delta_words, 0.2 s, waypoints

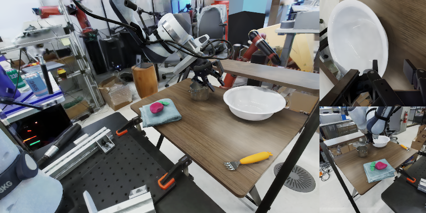R 198 314 596, 54 78 -33, -68 63 38, 44. Camera 420, -8 53 84, 99 15 0

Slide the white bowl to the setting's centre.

R right 1 near 8 tipaway 1 tipright 1 open 1
